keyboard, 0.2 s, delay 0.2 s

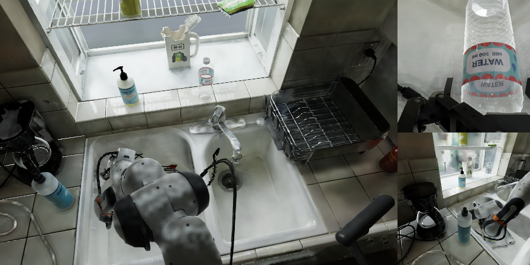R -383 1000 570, -46 70 55, -76 1 -65, 87. Camera 885, 0 80 60, 100 1 0

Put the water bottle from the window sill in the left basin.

-
